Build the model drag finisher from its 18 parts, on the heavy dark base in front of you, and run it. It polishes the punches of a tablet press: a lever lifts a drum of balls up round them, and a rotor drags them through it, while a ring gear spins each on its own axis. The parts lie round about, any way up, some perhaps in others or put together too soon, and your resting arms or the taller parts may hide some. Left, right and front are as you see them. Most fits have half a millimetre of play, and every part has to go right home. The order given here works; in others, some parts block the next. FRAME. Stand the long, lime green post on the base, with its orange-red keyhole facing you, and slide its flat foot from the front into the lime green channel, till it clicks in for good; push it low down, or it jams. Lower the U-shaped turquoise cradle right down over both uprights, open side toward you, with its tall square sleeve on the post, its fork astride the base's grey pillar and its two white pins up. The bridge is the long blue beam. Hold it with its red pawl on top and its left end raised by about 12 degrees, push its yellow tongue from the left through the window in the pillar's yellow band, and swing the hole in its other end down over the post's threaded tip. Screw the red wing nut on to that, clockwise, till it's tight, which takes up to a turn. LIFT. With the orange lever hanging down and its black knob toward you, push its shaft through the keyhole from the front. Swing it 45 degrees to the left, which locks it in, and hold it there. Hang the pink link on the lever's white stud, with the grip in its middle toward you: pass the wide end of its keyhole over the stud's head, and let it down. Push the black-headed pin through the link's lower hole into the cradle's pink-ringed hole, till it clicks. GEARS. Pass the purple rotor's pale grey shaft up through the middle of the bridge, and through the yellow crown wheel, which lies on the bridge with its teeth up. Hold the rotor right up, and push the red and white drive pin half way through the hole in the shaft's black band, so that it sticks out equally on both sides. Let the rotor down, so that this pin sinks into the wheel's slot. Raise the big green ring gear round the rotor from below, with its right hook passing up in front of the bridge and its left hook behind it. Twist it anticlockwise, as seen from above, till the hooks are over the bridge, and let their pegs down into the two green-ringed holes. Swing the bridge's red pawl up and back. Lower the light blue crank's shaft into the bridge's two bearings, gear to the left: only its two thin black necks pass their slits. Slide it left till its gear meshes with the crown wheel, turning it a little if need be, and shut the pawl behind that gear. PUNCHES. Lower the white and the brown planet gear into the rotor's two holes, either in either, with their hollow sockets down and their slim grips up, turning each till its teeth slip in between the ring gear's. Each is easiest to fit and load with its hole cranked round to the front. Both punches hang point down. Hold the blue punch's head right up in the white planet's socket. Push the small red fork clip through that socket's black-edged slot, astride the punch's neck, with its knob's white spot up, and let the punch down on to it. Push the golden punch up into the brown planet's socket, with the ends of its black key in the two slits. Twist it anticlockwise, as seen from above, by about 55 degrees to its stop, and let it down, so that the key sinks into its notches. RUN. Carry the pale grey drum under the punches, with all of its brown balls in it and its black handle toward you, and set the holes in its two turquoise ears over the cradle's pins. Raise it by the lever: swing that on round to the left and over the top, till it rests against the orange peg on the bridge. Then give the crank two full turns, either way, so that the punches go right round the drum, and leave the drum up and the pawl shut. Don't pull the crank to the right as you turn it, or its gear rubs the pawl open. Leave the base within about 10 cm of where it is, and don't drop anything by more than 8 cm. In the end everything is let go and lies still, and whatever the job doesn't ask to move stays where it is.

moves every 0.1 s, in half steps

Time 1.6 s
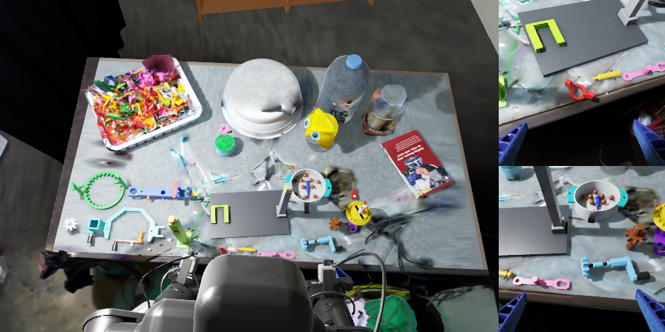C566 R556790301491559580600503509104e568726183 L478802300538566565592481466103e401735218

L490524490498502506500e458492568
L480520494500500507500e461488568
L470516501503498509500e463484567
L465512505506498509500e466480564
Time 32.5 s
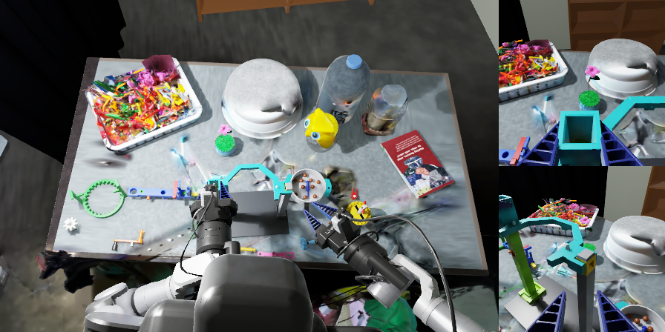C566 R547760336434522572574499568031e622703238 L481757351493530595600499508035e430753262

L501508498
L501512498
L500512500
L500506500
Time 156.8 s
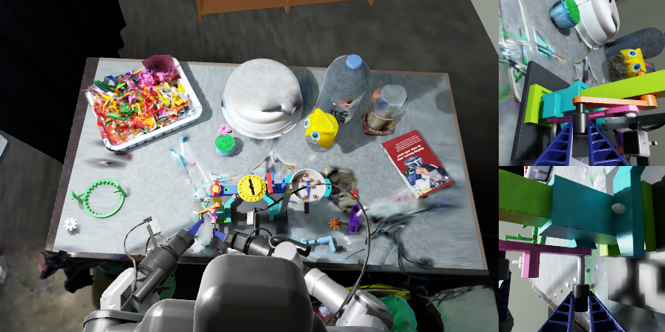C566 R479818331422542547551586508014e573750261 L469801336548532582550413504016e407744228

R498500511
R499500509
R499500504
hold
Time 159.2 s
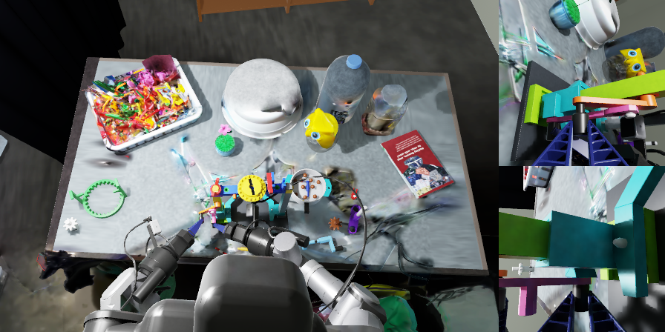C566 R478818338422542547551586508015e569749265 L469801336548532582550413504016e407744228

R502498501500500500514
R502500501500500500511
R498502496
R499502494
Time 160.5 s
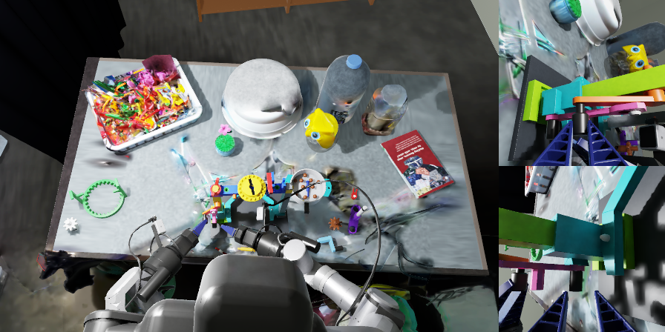C566 R489815335426543551555583510027e581747261 L473804336549533581550414505016e409746230

R572498484515512486500 L519510504
R540494488509506494500 L512506504
R538494490509506494500e528492473 L505502503501500498514
R561494493512510489500 L501500503501500498511
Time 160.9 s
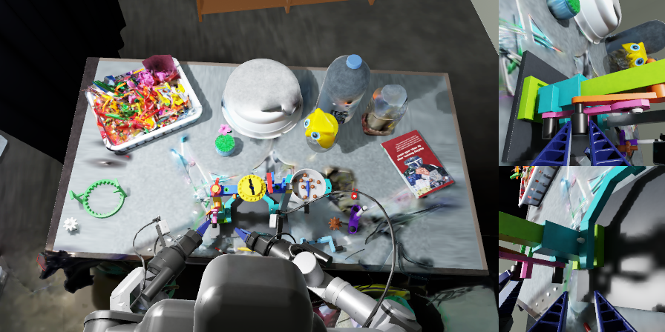C566 R500814333432543560561578513027e589745254 L475804336549532581549413504023e411747230

R573496490513512485500 L499500502500500500507
R541494490508508491500 L493506500
R540494491507506493505 L493506500
R559492495511510488505 L496504499
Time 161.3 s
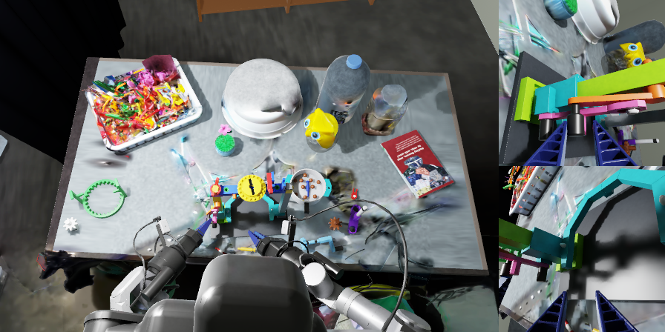C566 R512813331440544567568572514030e596742249 L475804337550531581549413503027e411747230

R577494497511514484500e542468492 L496504499
R542494495507506490500e527476504 L496504499
R539492496507504490500 L487498484
R559490499512510486500 L479492471
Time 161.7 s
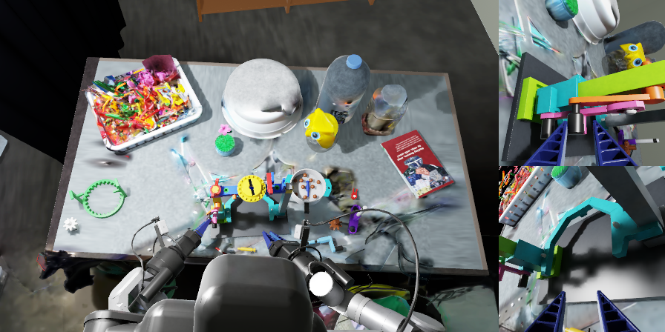C566 R524812330449544574576564514031e602737247 L474804335549532581550413504027e410746229

R573494497511512484500 L476490461497500501500
R543496498507508490500 L485492475
R545494502507508490500 L494500488487500501500
R560492500509510484500 L496506495479500502500
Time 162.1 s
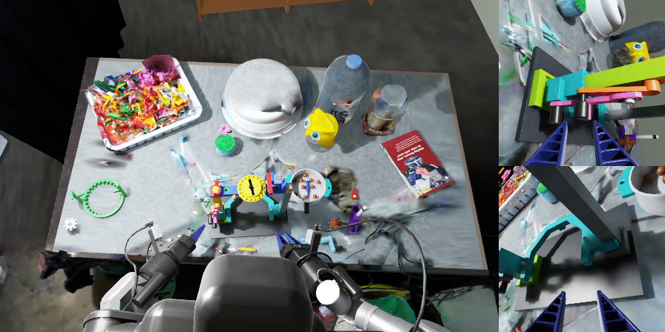C566 R535811330459544580582555512031e605734243 L470803331549537579550414510027e405742227

R576494499511512481500 L499502497478502504500
R544496499507506490500 L502500497486502503500
R546496500505508489500 L502500497486502503500
R563494504509510484500 L500508493479500505500
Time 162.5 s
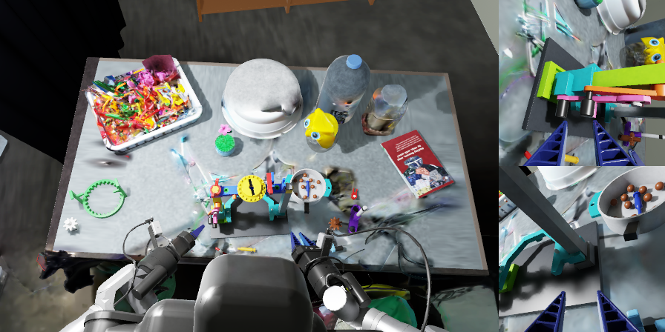C566 R547811330468543584588546510031e608731240 L470804331548549573552417521027e397738235

R574494502510510482500 L501504498478500507500
R548496501505506489500 L504502498486500503500
R548498501506508487500 L502504497488500504500
R563496504509510484500 L500510493481498506500
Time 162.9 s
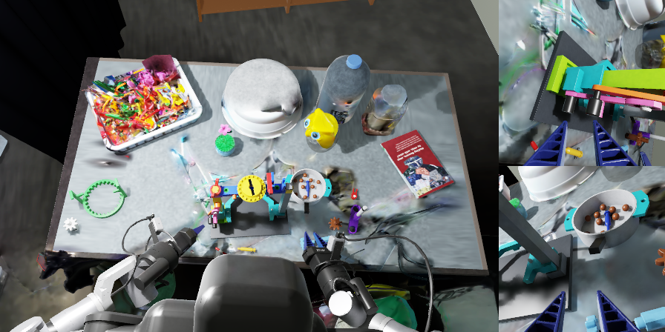C566 R558810330478542588593536507031e609729238 L470805330545559567554422532027e393734242

R575498503508510481500 L502506494480498508500
R548498504506506487500 L502502497487500505500
R547500506505508486500 L503504495487498505494
R562502512507510483500 L500510493482494509494
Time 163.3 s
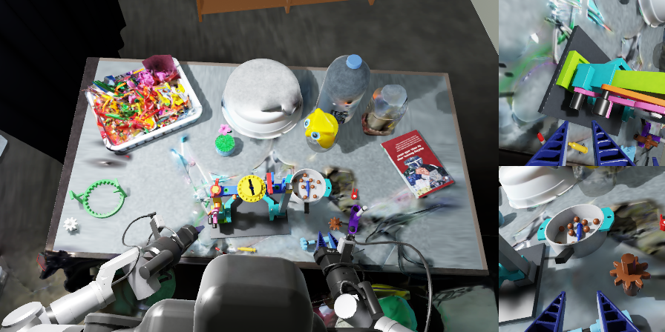C566 R570810331487539591597525503031e610728236 L470806329541569560557430542023e391732250

R574504512509510480500 L505508493480494511500
R546504507506508487500e494508488 L502504497488498506500
R545508512505508489500e490514490 L505506496489498505500
R560512519506510485500 L501514491483494510500
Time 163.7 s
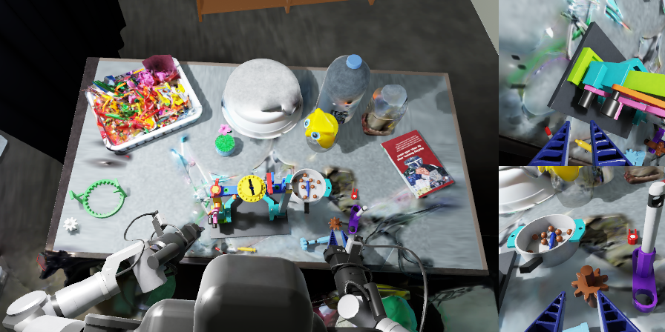C566 R581811333497536593599515498031e608730235 L470808329534577553559438552021e393732255

R573514524506512480500 L508512491480492511500
R544506518505506489500 L509504494488496506500
R541510521505506489500 L509508494487496508500
R556518529506510485500 L508518488482492512500
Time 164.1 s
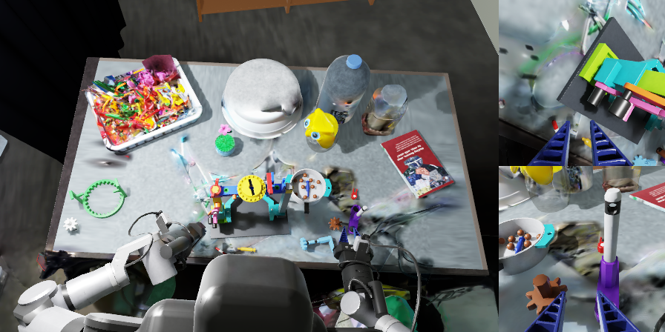C566 R592814337506533594600505492031e606733237 L471810327526585545560449561021e397735262

R554518530506510485500 L510516492484492513500
R537510521505506489500 L511524488480490515500e541516546
R521506512503504495500 L515528486476488520500e556520553
R510502507 L519532484477486523500
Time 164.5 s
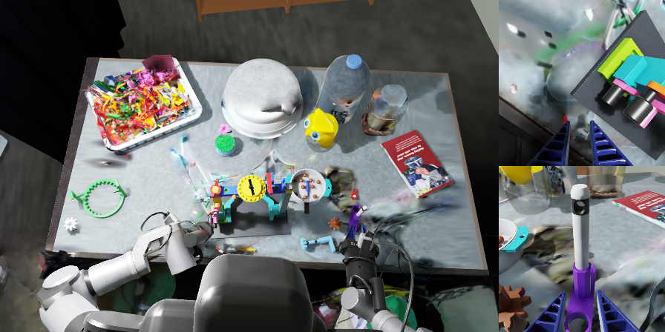C566 R599817340512530595599499488031e603736239 L474814325512594533560467573021e407739271

R502498504 L521534483477486523500
L520534482479486524500
L516528487485488521500
L514524487487490518500
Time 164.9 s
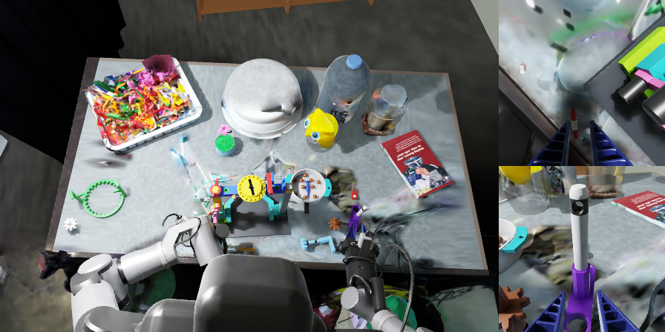C566 R599817340512530595599499488031e603737240 L478820321495598521556486581021e422743278

L510520490490492515500
L508516491492494512500
L506514492494496508500
L505512493497496508500
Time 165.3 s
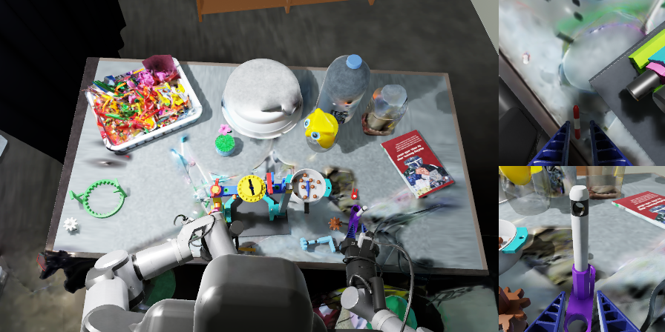C566 R599817341512530595599499488031e603737240 L480823320487598516554493584021e430744281

L502510494497496508500
L505510493494496508500e521492519
L501508496495496507500e514490519
L501506498
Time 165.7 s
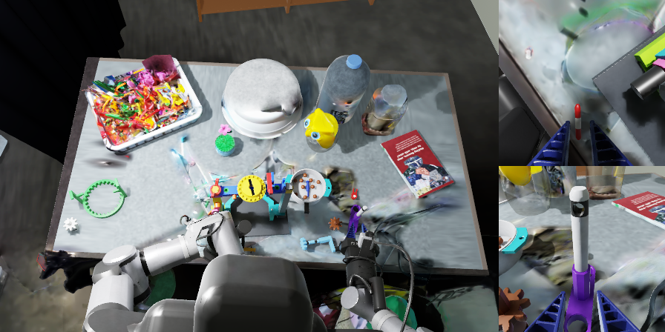C566 R599817341512530595599499488031e603737240 L481824319483598513551498586021e434743283

L502506494497498505500
L502504497
hold
L497502498
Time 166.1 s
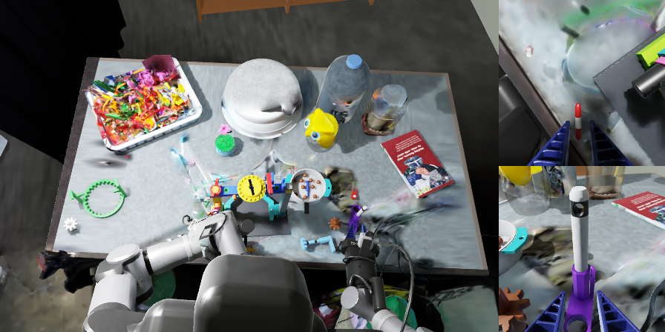C566 R599817341512530595599499488031e603737240 L481825319481597512551500586021e436743284

L498502496
L498502496
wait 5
R502506521498496499500 L497518501
R506512541498494499500 L495534504
R506514541 L492534504
R504516529 L493526503
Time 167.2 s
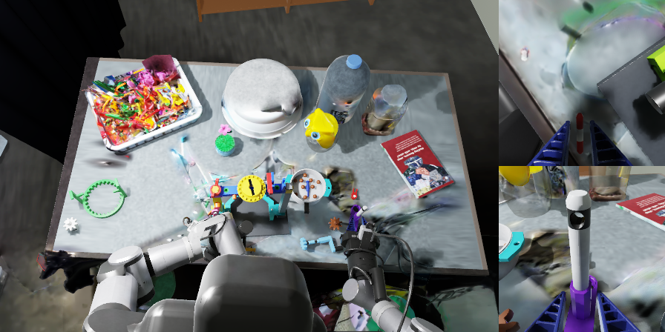C566 R600818348510530595600499490031e601738245 L480830319481597511551500586021e436744283

R501510516 L496516502
R501504506 L499508502
R500506500500500500477 L501502503501502498478
R498504499500500500477 L501500503503502499478e493494507
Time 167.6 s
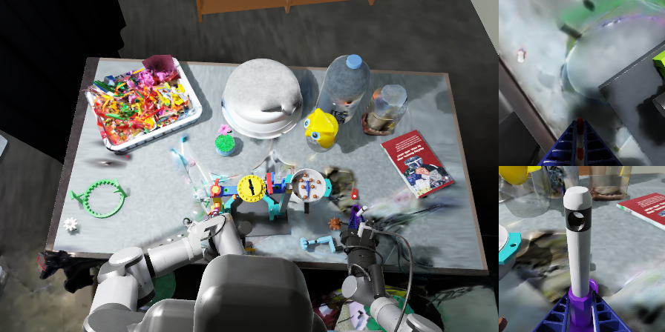C566 R600819349510530595600498490021e600739247 L480832319481597512551500586007e437744283

R498502499500500500487 L499498502502500501491e494494508
R499502497500500500489 L499498502500500500495
R499502497500500500489 L499500502500500500495
R499502497500500500489 L499500502500500500494
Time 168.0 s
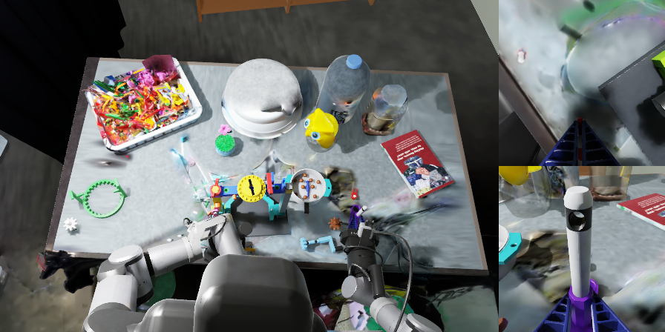C566 R600819349510529595600498490020e600738247 L480832319481597512551499586006e436743284

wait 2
R500484500 L500482500
R500466500 L500466500
R501454503 L503456502
R498454503 L503454502
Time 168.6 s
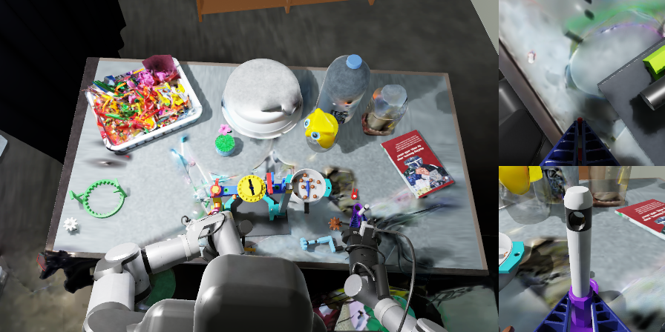C566 R600813349510530595599498490020e604736244 L480825319480597512551500586006e434742285

R499472502 L503472502
R498488503 L503490502
hold
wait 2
R490472490498488506490 L496488495511508495494
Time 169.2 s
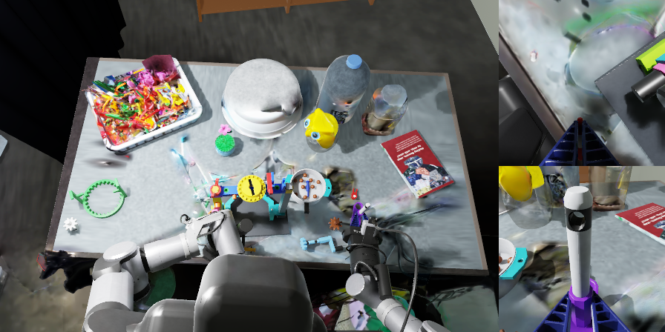C566 R599810349508530595600500492020e606732243 L480823320481597514552498586006e432742285

R479446478498476513490 L492476490521516490494
R485456480499480512490 L497482486517514493494
R475460476496478512490 L494474491517516493494
R467446470495472514490 L485462497521520490494
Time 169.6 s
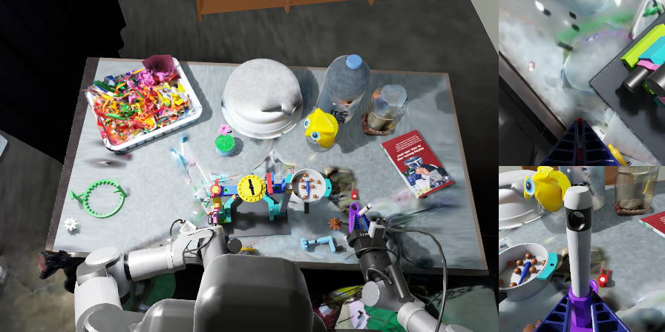C566 R595800344489531594599509508020e615720241 L477817319489595530560483578006e421740281

R466438469495468514490 L473452501521526490494
R461444466494466515490 L470444508521530490494
R464454471495470511490 L465442519515528493494e422444500
R467462477494476508490 L465446522508524496494e432438507
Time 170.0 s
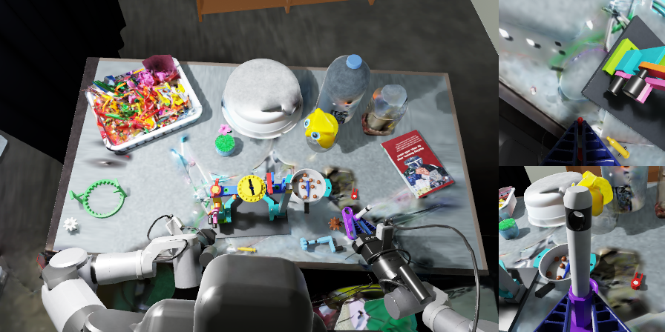C566 R588789338466533588594520529020e621705243 L470806321501591541572470562006e405732279

R468468480493478507490 L467446531508522498494
R468472483494478505490 L468444529507524497494
R465476483492480504490 L470442530504524498494
R465476483492480504490 L468440532504522501494
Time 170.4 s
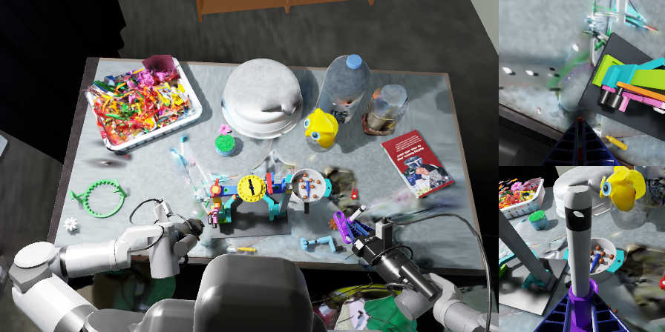C566 R581784334451536580587526542020e623697246 L463795327509590543581468548006e394718279

R478484490496486502490 L482460522503514499494
R477490491494486501490 L485460521502514501494
R466492486490482500490 L481446524499520502494
R461490485488480499490 L479432534501520503494
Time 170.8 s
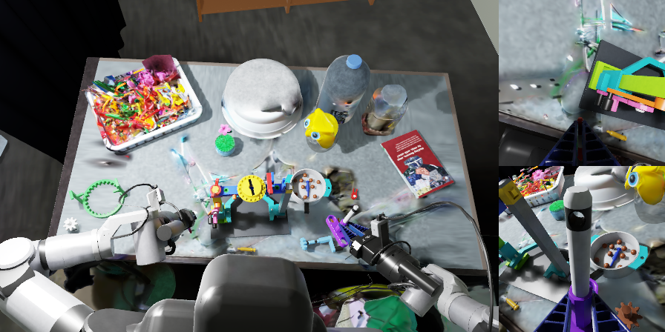C566 R576782331443539572582529549020e623693248 L459787330513590542586469539006e389708280

R475494490493488500490 L489456524502512501494
R471498492494488498490 L492458526498510506494
R457506488488484496490 L490446525493512510494
R451502490488480496490 L490428539495512511494
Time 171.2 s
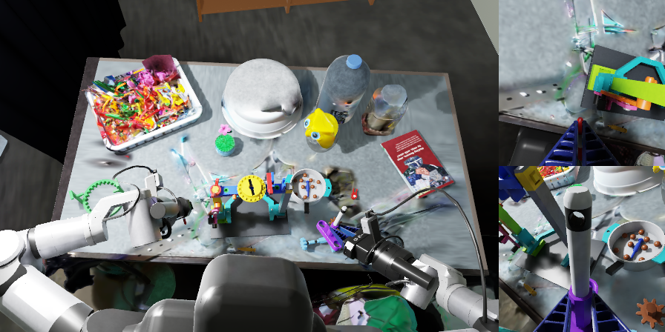C566 R567782328435546561576532556020e623690251 L457775335513592536592475531006e389699283

R470498494494488498490 L493456527497506508494
R462506495496488495490 L498456530497504508494
R444518490492484490490 L502446526489506512494
R427516493491482492490 L503430538491506516494
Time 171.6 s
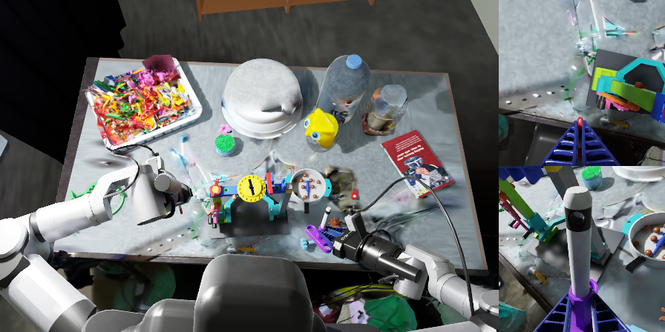C566 R558785326432553551572532562020e622690255 L456764340507595530595484528006e394694290

R455508495495488497490 L503456527496502509494
R457512499499492494490 L506460523494502508494
R447526500501492488490 L502454521489502512494
R426526498501490488490 L506442533491502513494
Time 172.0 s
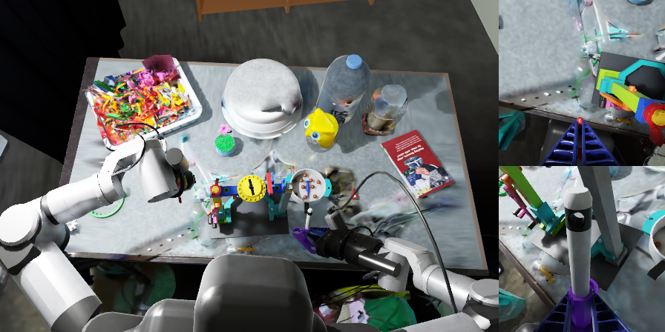C566 R547789326433558546570528566020e620694261 L457755345499597524596494527006e401691297

R454516500500494493490 L504464522493502510494
R454518503505496493490 L504484512
R448530508508496488490 L499494504498500503494e507472505
R431532506506496487490 L501492506e508468506
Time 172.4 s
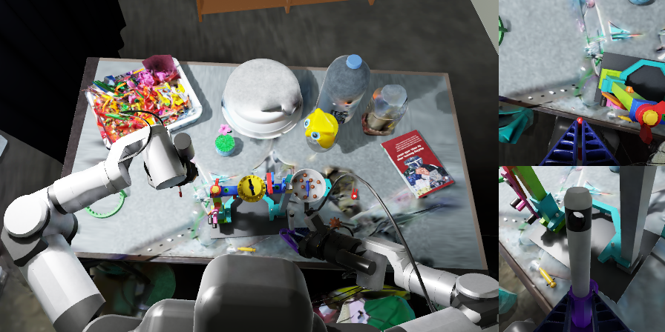C566 R537795327436562546569520569020e617702264 L457751347496597522597498526006e405687300

R459520506506498492490 L497492508
R458516512508504496490
R451526525513510492490
R434524525515510496490
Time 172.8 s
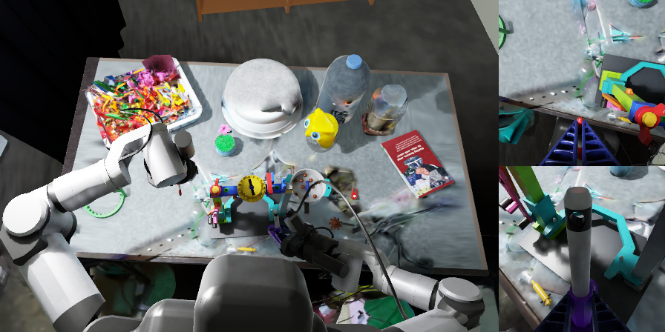C566 R527800330441561553572511568020e612715263 L457750347495597522596499526006e406685300

R463514515508506498490e477548499 Le503480499
R469512524513512502490e470556487 Le501478498
R459516542522518500490
R461516524515516503490
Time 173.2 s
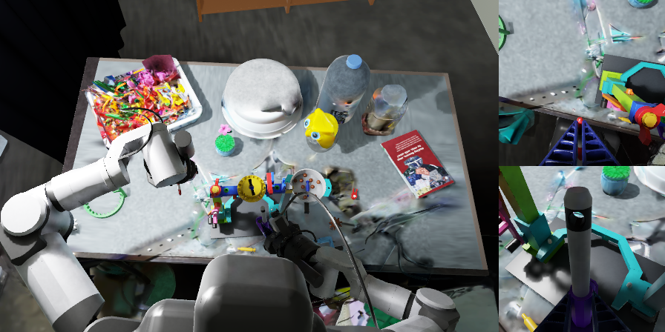C566 R518802336446554564578503563020e604731259 L457750348495597522597499526006e406683300

R476508532515518506490
R473506542522522508490
R480508525513516506490
R490508522510514507490
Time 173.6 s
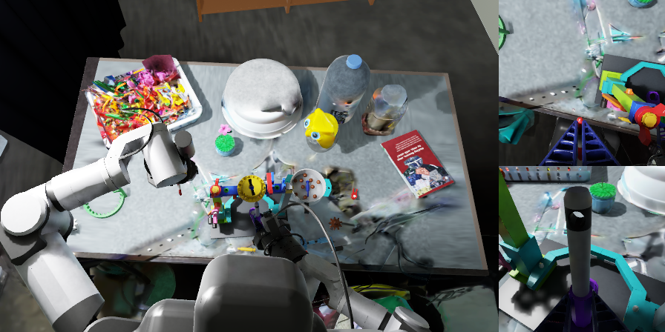C566 R513803343452544576585500553020e592743250 L457750348495597522597499526006e406683300

R487500533515516506490 Le503484499
R485504526513516506490 Le503482499
R491504523511514505490
R492502519507510505490e442526467
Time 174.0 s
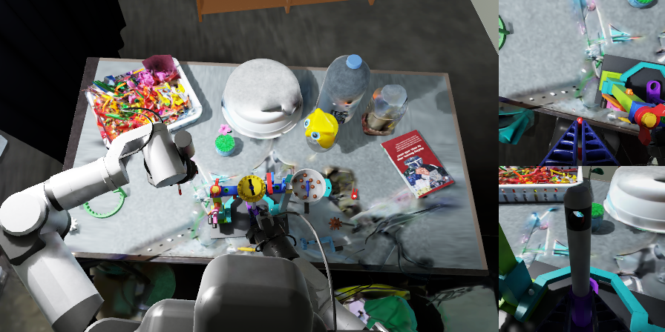C566 R509803348458534584589498545020e580751242 L457750348496597522597499526006e406681300

R495504514505508503490
R498500513505506503490
R497502508503506502490
R496500509503506502490
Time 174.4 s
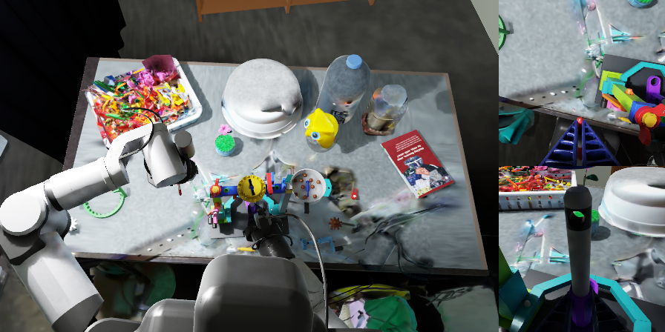C566 R508803350461530587591498541020e572754238 L457750348495597522597499526006e406681300

R495500507
R497500508
R497496508
R497496505
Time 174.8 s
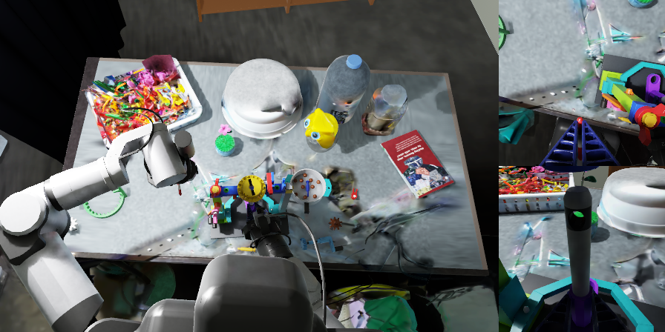C566 R508803352462530588592499540020e569755238 L457750348495597522597499526006e406680300

R496498502
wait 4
R498494499502502501490
R498490499
R498490499
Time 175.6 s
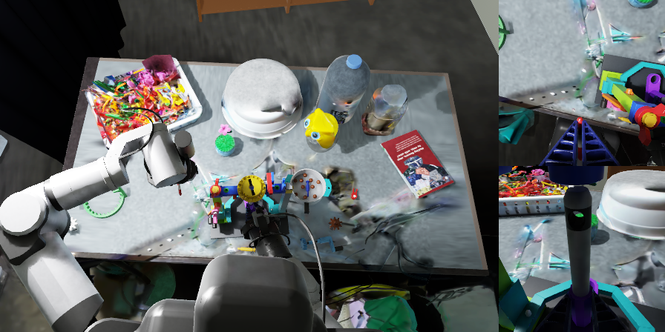C566 R507801352463529588592499539020e569755238 L457750348495597522597499526006e406680300

R500490500
R500488500
R500486500
R499486502
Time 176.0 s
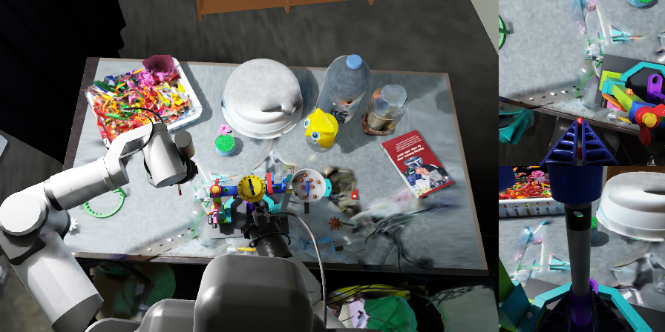C566 R507799352463529588592499539020e571754239 L457750348495597522597499526006e406680300

R499488502
R500492500
hold
hold
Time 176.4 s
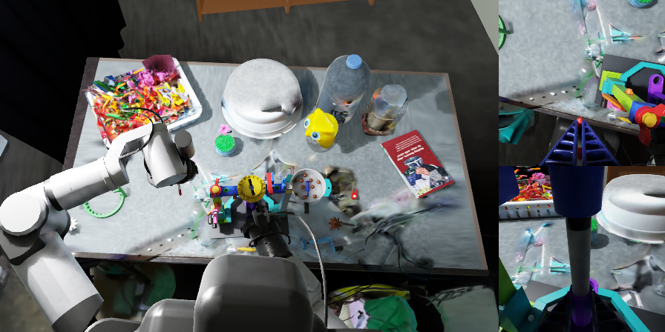C566 R507798352463529588592499539020e572754239 L457750348495597522597499526006e406680300

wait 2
R500486500
R499474502
R498464503
R497464501
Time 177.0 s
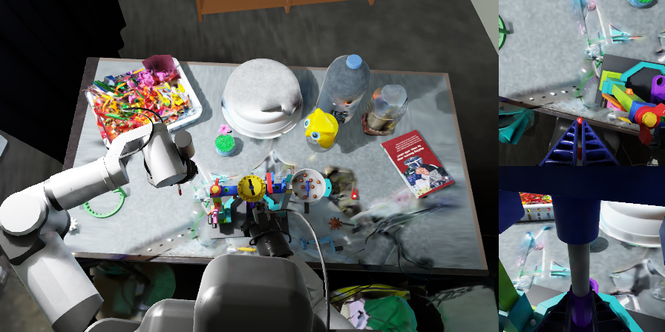C566 R507793352463530588592499539020e575753241 L457750348495597522597499526006e406680300

R497472501
R499482502
R500486500
R500486500
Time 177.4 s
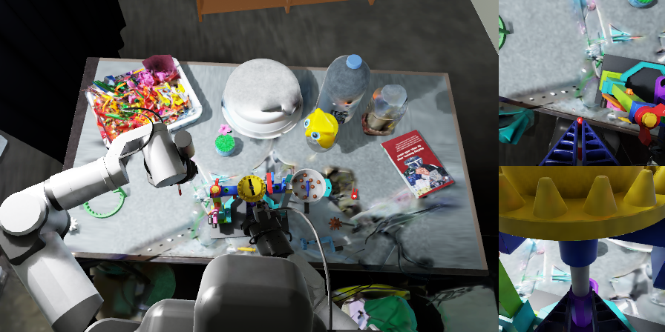C566 R507790352463529588592499539020e577752242 L457750348495597522597499526006e406680300

R499482502
R499480502
R499472502
R500468500
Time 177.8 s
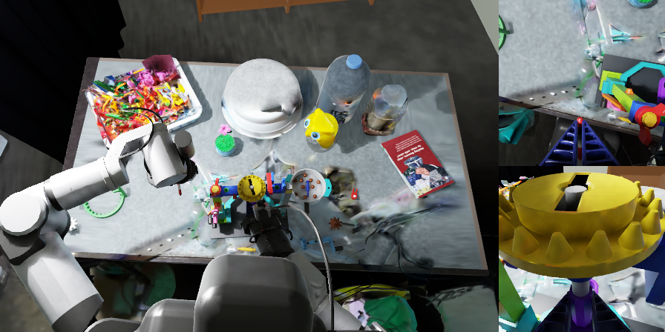C566 R507786352463530588592499539020e579751243 L457750348495597522597499526006e406680300

R499468502
R499472502
R499478502
R499482502
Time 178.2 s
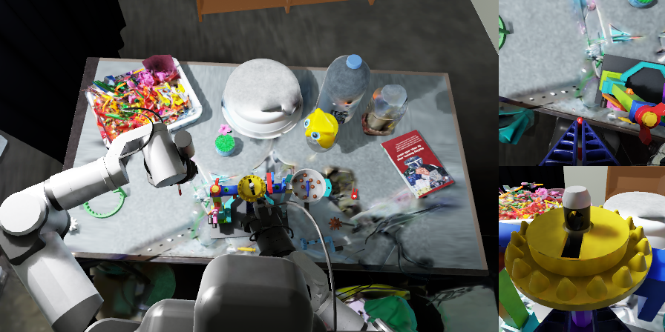C566 R507781352463529588592499539020e581751245 L457750348495597522597499526006e406680300

R500490500
R500494500
hold
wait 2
L528502509
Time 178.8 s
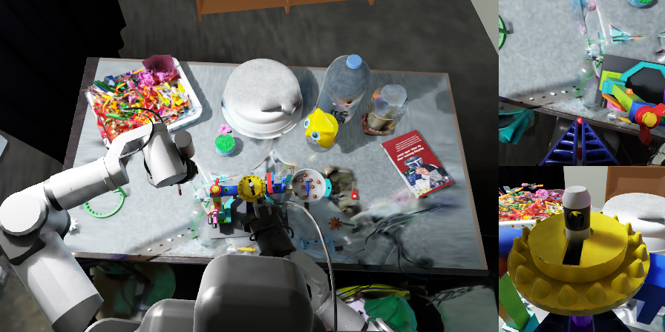C566 R507780352463529588592499539020e581750245 L458750348495597522596499526006e407681301

L557506520
L567506522499502502494
L562508523
L563510524
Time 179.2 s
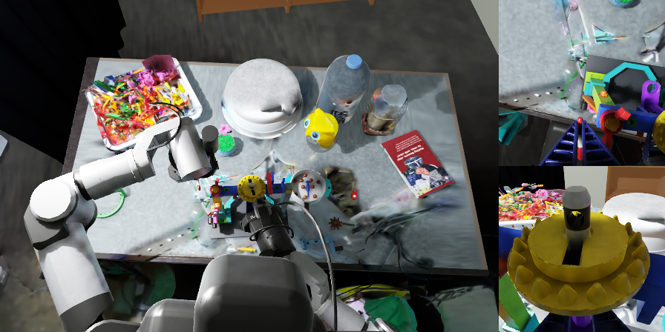C566 R507780352463529588592499539020e581750245 L471752352495598522597499526006e419683307

L562512523
L562512523
L563512524
L561512525
